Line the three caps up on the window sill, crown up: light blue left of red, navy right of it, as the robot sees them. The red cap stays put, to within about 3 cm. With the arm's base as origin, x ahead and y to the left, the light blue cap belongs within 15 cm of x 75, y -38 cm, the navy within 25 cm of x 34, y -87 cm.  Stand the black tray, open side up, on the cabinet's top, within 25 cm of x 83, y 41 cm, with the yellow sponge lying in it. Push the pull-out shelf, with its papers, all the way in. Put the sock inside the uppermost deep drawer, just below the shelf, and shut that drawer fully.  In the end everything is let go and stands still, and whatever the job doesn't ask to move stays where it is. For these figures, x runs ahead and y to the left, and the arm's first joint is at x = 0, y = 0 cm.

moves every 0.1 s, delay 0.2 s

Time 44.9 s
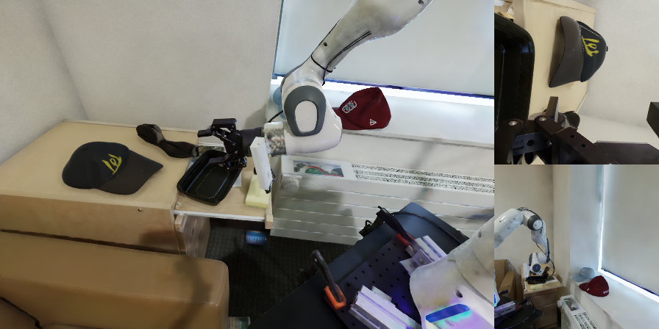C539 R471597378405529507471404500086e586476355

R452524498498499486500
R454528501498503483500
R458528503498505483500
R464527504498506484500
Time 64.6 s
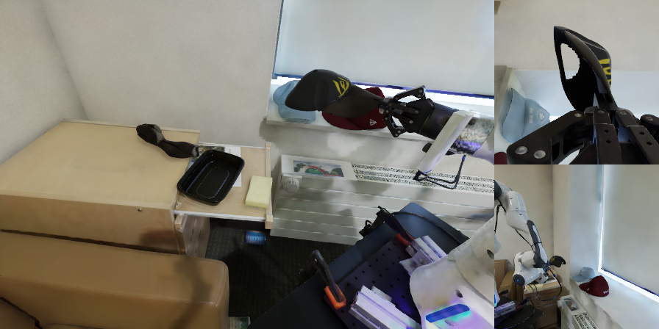C539 R587560390428501570503400504001e612446311

R550490500499512502500
R550491501499512502500
R550491501499512502500
R550492501499512502500
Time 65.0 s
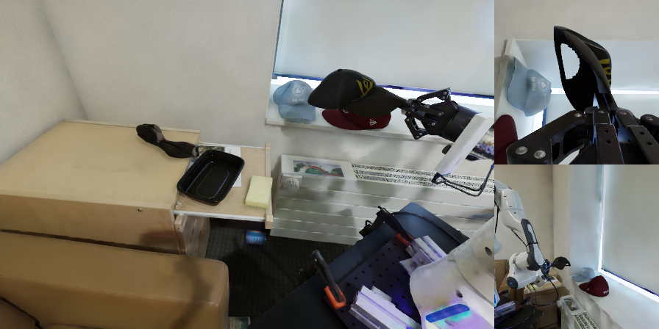C539 R602560391437501578504400504001e615446309

R551493501499512502500
R552494501499512502500
R552495502500512502500
R552497503500513503500
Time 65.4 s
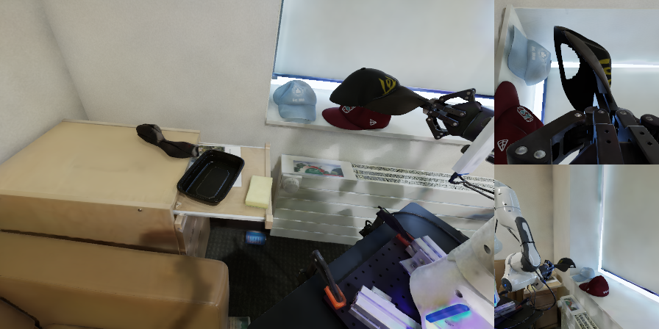C539 R617558391447501585504400504001e617446307

R553499505500513503500
R553500506500514503500
R554500509500514503500
R554501512500515503500
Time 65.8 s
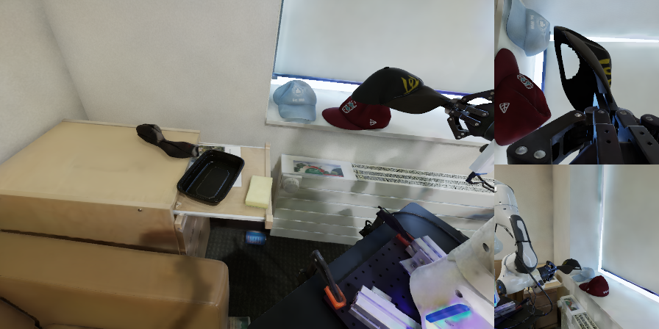C539 R631558392457501590503400503001e619447306

R554502514500515504500
R552504517499515503500
R551506520499514503500e508508518
R550507522498514503500e507509519
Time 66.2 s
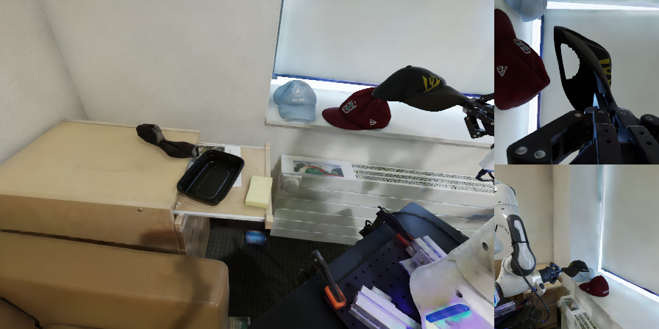C539 R646558395469500595504400501001e622448308

R548509527498513503500
R544510531498511503500
R542512533497510502500
R540513536497509502500
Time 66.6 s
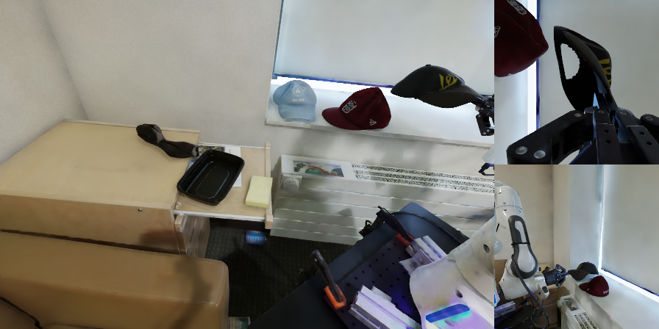C539 R659558402481499598505400500001e624451313

R538514539497509503500
R536514542497509503500
R533515544497509503500
R531515546498509503500
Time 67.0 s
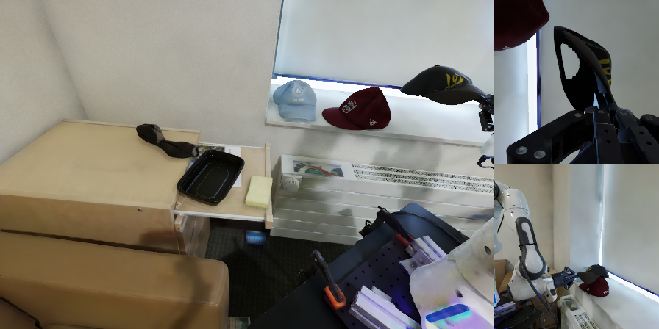C539 R670561411489500599504400501001e627454319

R530515546498508503500
R529516547498508503500
R530516547497509503500
R530516547498509503500
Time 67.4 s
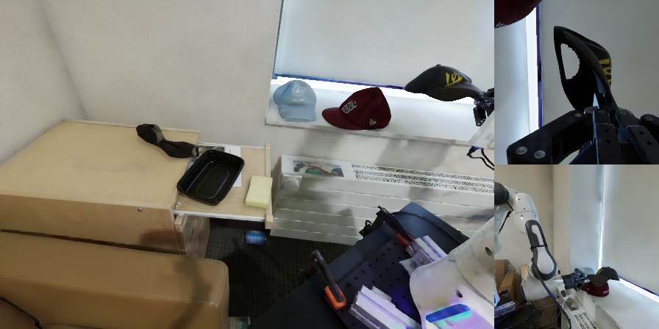C539 R678563424496501600504400501001e628459326

R529517546498509503500
R529519546498510504500
R529521544498510504500
R526527540497509504500
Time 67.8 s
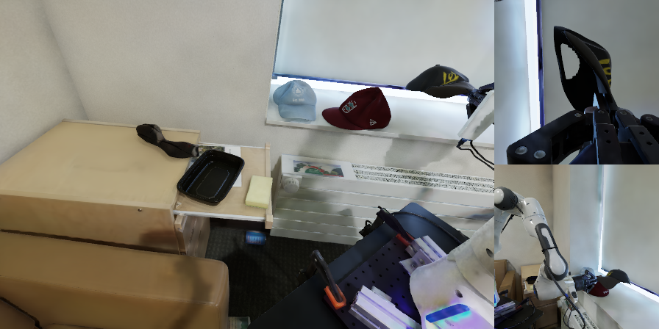C539 R685567436503502600504400502001e630464333

R523533535496507504500
R519540527496505504500
R516545520496504504500
R513548514496504504500
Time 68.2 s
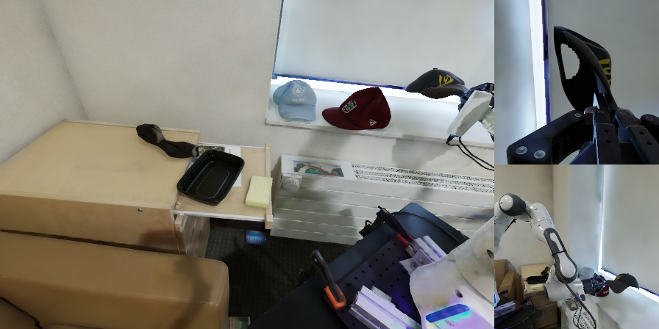C539 R690574446508504600505400504001e632471340

R510549511495504504500
R508536509496504503500
R507532508497503502500
R507528508497503502500
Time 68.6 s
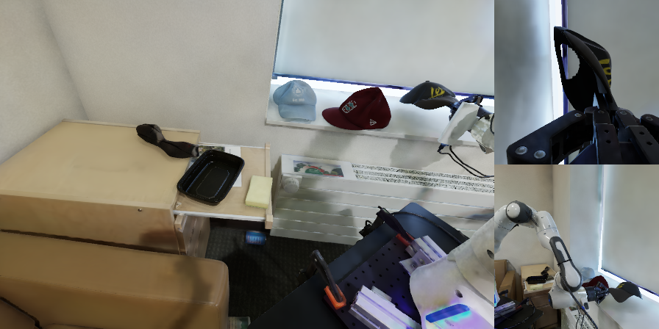C539 R691587449509508599506400507001e635479345

R507526507497504502500
R507520505498504502500
R506519505498504502500
R505519504497503502500
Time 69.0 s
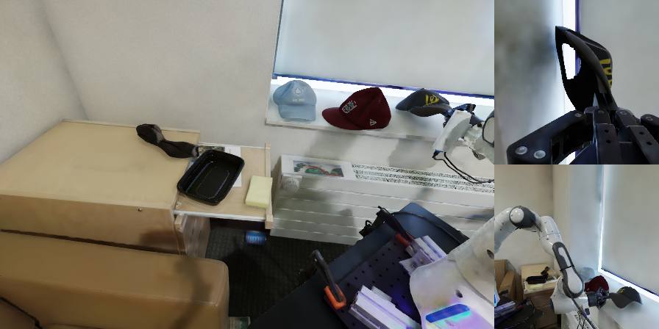C539 R691593450509509599507401508001e636484347

R505519503497503501500
R505519502497503501500
R504522501496504502500
R503524500496504502500e508511501
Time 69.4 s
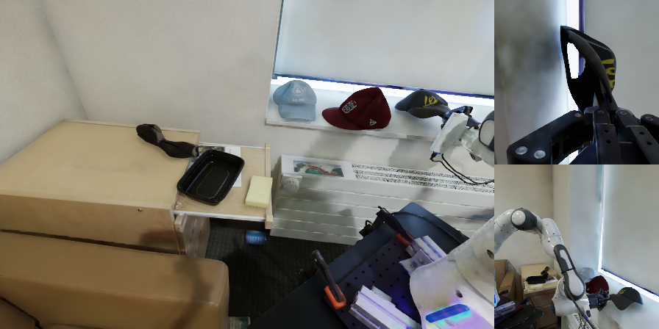C539 R692595451508509599506401508001e637487348

R503526499496504502500e508511501
R503526498495503502500
R504524497495503502499
R504521497495503501499
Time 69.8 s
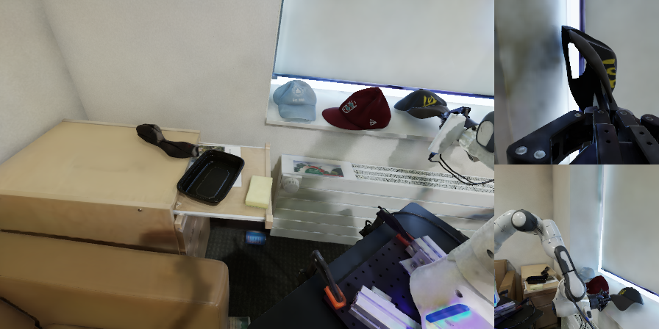C539 R692597452509508599507401508001e637488349

R504519497495503501499
R503518497495503501499
R503517497495503501499
R503515497496503501499
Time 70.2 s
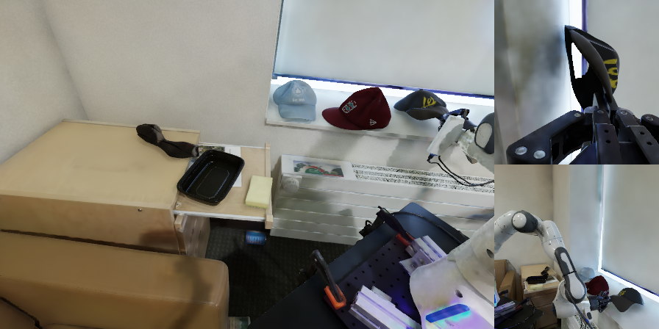C539 R692598452509509599507401508002e638489349

R503511497497503501498
R503508498498502500498
R503505498
R503502498
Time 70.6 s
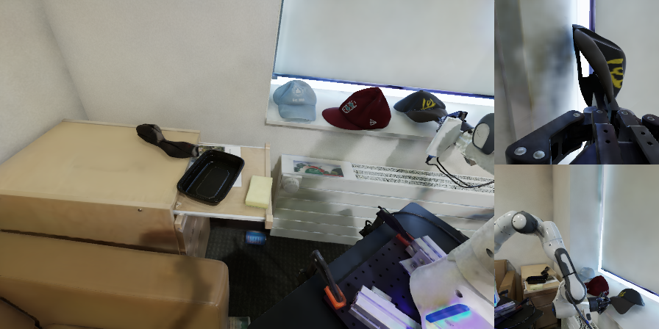C539 R692602452511512599508401511003e639490349

R503500499
R502499499
R502498499
R501498499
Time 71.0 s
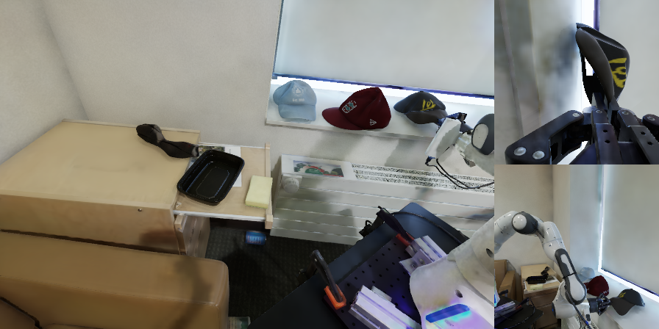C539 R693602452511513599508401512004e639490349

R501498499
R500498500500500500540
R500498500500500500540
R500497500501500500540
R499492503503499500540
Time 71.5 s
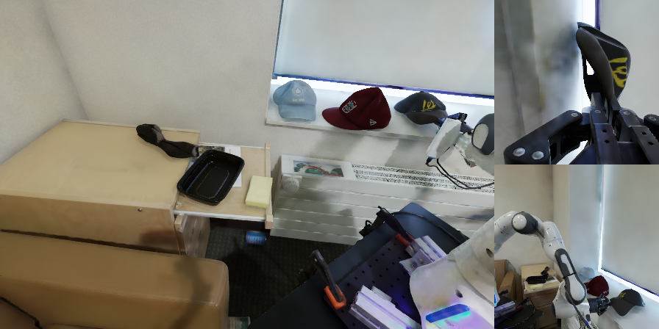C539 R693604451512515598508401514015e639491349

R498490504503499500540
R498490504503499500540
R498492503503499500540
R498494501502499501533
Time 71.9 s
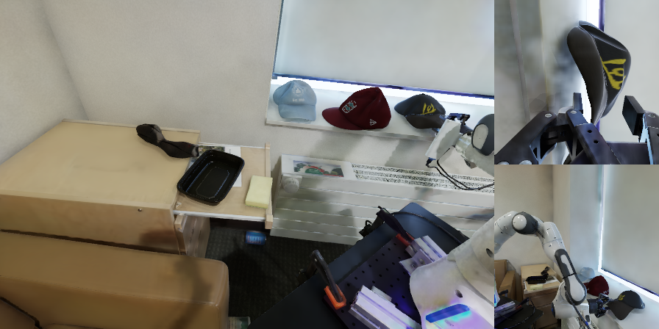C539 R693603451512514598508401513053e639491349

R498497500501500501524
R499498499500500501514
R499499498500500501505
R499501498
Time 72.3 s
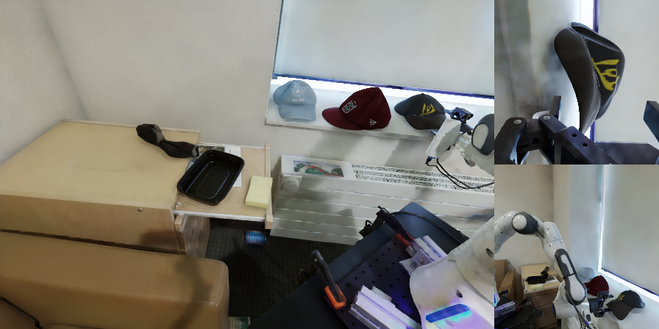C539 R693602452511512599508401511086e639491349

R499501498
R499501498
R499501498
R499500498
R498500498
